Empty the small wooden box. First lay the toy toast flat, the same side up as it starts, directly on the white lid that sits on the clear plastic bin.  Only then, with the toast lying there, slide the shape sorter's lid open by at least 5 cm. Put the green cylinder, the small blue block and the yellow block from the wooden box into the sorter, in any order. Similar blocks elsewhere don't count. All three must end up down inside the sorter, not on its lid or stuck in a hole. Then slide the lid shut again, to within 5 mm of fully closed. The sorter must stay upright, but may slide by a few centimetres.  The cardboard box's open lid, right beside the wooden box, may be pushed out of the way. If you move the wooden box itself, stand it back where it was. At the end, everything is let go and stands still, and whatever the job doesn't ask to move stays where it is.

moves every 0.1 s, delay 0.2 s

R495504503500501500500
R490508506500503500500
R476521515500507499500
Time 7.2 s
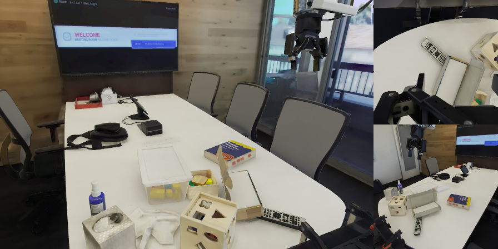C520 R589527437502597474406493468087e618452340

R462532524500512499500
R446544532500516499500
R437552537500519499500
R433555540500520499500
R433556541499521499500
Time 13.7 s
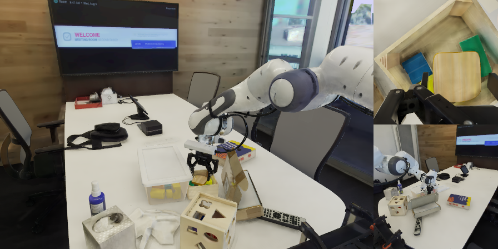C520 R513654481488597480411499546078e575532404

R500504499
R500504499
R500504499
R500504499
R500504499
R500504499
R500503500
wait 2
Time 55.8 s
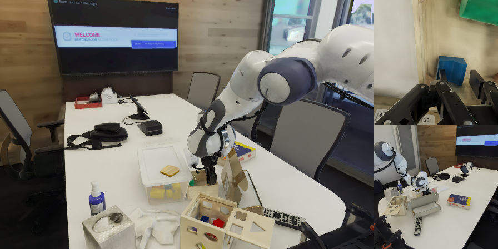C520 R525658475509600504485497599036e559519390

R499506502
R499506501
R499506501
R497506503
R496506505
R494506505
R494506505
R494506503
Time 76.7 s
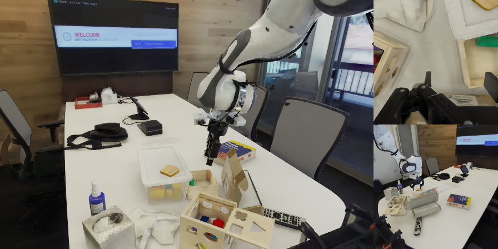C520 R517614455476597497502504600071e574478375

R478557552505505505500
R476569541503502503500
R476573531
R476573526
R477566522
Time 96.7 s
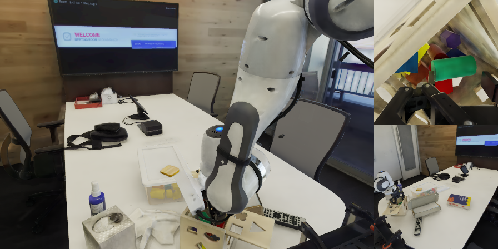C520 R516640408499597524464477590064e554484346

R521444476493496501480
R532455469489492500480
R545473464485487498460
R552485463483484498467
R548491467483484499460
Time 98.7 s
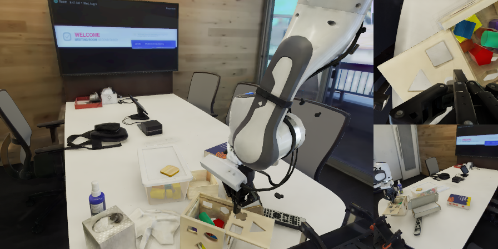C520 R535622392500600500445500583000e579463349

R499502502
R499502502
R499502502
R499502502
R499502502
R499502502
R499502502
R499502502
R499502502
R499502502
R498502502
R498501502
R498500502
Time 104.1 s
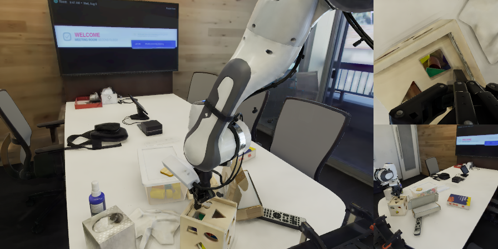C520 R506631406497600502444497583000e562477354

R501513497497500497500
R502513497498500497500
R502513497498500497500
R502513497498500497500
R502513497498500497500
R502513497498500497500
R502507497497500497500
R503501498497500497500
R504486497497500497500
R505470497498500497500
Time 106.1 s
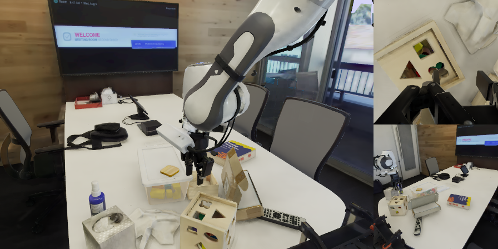C520 R503607409499600503444497583057e573467349

R509496490497500499517
R508496490497500499509
R507495491
R505495493
R503495496
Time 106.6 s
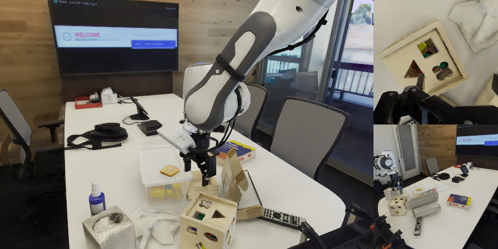C520 R505607408500600502444499583087e574466349

R501497498
hold
hold
R499502502
R499502502
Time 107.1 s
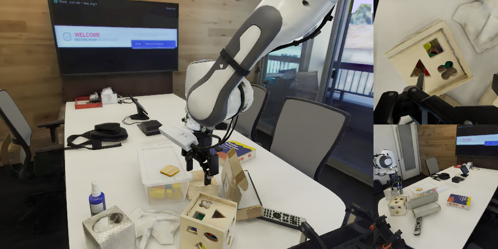C520 R506605406500600500445500583087e576465348

R499502502
R499502502
R499502502
R499502502
R499502502
R499502502
R499502502
R499502502
R498501502
R498501502
R498500502
R497500502
R498500502
R498500502
hold
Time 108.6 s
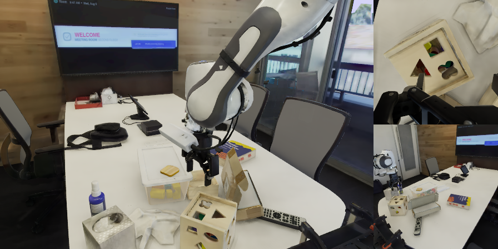C520 R506606406500600500444500583087e576465348

hold
hold
hold
hold
hold
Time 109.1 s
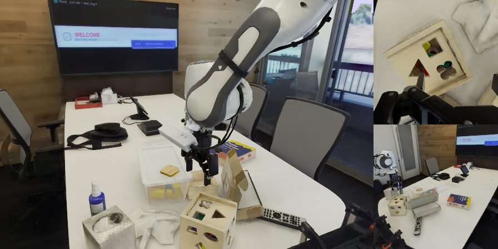C520 R506606407500600500444500583087e575465349

hold
hold
hold
hold
hold
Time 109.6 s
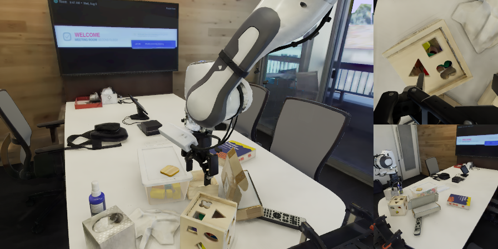C520 R506606407500600500444500583087e575465349

hold
hold
hold
hold
hold
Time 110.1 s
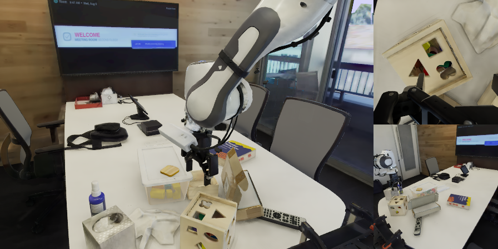C520 R506606407500600500444500583087e575465349

done
